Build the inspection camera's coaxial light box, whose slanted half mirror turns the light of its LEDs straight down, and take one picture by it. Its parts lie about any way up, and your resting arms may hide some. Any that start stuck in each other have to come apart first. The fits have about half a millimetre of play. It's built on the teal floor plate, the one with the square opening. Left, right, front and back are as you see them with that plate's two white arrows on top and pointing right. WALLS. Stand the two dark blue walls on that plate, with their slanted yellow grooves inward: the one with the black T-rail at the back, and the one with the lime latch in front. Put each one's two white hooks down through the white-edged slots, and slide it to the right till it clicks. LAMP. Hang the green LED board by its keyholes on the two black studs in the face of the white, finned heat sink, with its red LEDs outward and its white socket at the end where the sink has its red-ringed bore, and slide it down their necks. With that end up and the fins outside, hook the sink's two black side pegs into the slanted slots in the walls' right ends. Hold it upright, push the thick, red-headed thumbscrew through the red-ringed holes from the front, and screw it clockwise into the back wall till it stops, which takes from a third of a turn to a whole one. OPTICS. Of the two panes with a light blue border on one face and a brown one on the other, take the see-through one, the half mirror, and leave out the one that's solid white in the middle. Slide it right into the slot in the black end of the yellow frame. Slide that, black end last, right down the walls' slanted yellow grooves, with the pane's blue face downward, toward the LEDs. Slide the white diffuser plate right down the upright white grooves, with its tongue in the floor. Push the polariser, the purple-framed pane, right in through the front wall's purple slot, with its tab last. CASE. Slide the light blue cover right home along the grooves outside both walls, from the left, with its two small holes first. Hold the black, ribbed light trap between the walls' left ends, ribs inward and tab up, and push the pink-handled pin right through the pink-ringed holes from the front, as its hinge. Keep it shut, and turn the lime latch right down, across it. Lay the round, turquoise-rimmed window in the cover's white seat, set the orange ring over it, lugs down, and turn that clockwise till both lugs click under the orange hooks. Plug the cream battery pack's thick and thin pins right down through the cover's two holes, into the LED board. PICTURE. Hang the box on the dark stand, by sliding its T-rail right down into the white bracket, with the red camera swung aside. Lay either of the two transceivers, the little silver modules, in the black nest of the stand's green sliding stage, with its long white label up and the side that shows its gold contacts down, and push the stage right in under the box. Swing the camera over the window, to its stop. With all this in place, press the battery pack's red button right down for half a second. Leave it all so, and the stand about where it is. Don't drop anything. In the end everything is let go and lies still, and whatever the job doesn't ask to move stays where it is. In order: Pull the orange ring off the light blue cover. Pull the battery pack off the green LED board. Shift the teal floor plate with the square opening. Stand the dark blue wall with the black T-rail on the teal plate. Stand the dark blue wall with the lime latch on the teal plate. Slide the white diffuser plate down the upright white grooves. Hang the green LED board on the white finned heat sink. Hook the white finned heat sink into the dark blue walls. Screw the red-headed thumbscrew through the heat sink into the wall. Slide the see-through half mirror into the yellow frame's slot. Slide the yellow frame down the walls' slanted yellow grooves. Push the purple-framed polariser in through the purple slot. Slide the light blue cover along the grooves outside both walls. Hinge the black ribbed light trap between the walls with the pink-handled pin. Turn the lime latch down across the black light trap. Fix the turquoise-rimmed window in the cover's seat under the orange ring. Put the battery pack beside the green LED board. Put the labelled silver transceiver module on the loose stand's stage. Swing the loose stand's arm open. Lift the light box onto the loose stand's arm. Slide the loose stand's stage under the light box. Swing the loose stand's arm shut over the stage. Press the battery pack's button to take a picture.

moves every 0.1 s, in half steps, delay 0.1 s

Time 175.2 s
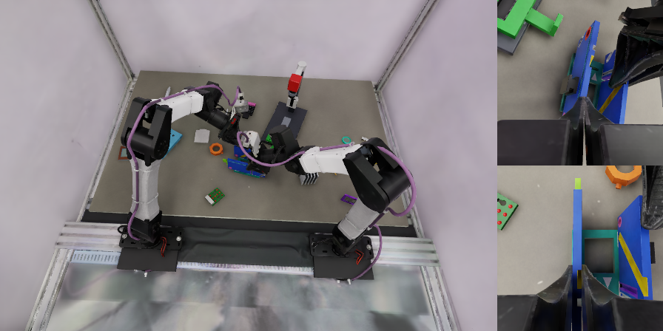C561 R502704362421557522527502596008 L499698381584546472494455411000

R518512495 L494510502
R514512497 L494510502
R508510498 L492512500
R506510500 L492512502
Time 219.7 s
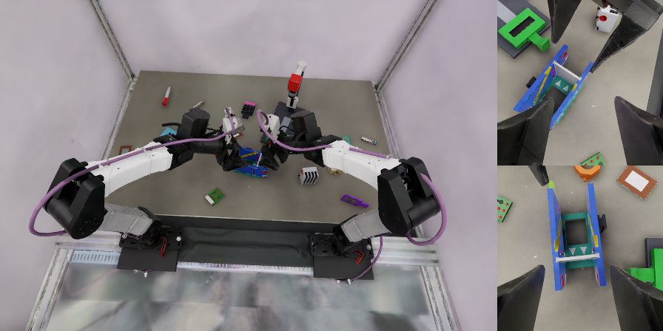C561 R517688366426558534544503590071 L499683357584550520532482407069

R576512492479558489500 L442548459474462549500
R580516490480560491500 L434540459480462551500
R580514490482560491500 L430540459482462553500
R580512490484562493500 L428550463486466549500
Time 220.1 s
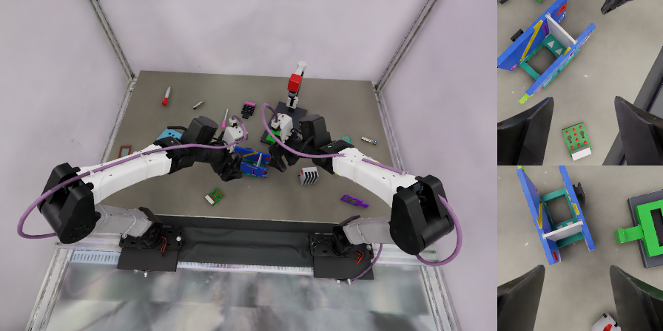C561 R528689364440565547565506576071 L493687351569568525548483414069

R580510490486562493500 L428560469490468545500
R582512488488562493500 L431566475494472540500
R583514486490562492500 L435570475494474538500
R585514484492562494500 L437576473496478534500
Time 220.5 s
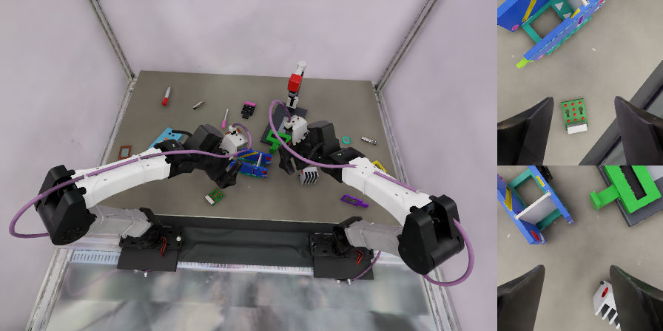C561 R539690361456569558582505556071 L486692347554579529559489420069

R585514482492564494500 L439574477496480532500
R583512482494562496500 L445568481497484528500
R575510484496558496500 L453554486499486522500
R563512487496550496500 L463544488501488518500
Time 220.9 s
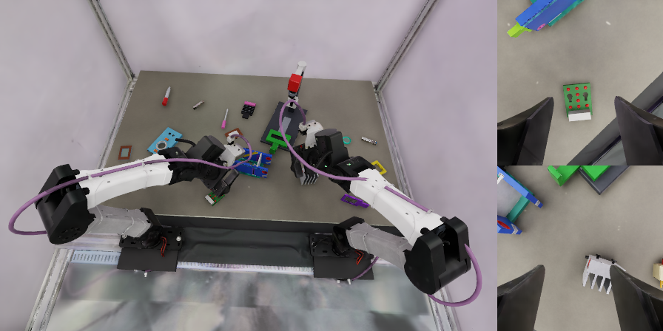C561 R550691358474571566594503533071 L480700344544585531564495423069

R550520492498538498500 L469536489501490516500
R536526496498530498500 L476528493501492512500
R528530499498524500500 L478524495500492510500
R518520505500518500500 L478524495498492510500
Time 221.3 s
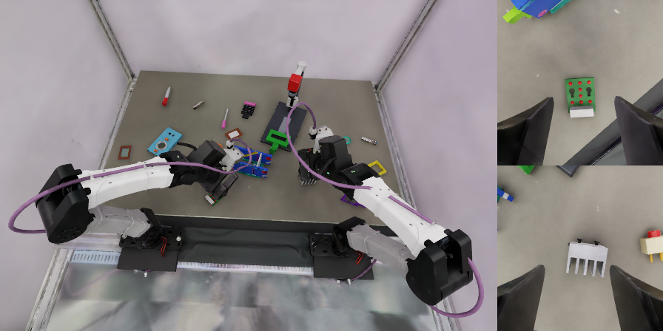C561 R556694355485573567598501520071 L479702343540586532565498424069

R512512509504516502500 L480524495498492508500
R511508514506516504500 L480524495498494508500
R511508514506516504500 L480524495498494508500
R509506516508514504500 L480524495498494508500
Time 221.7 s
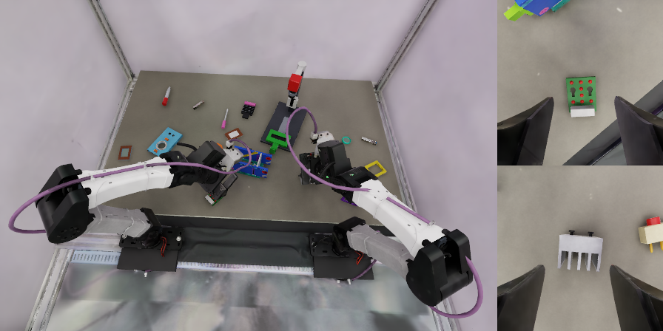C561 R558698353489574566599500517071 L478703343539586532565498424069

R507500518508512504500 L482522495498494508500
R503494520508512504500 L482522495500494508500
R501490522508510506500 L482520497500494508500
R499488522508510506500 L486518497500496506500
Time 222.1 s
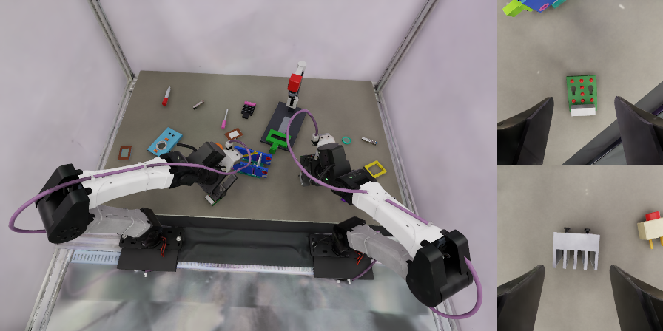C561 R559699353491574566599500515071 L476704342537587532566499425069

R499490520508508506500 L494508500
R499490518506508504500
R499492516506506504500
R501496512
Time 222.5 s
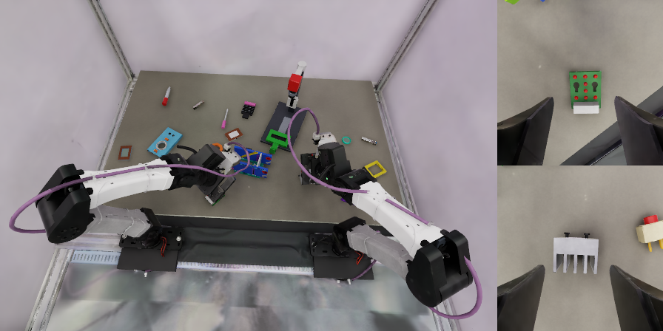C561 R559699355491572569599501512071 L476705342536587533567501426069

R500496508
R500496504
hold
hold
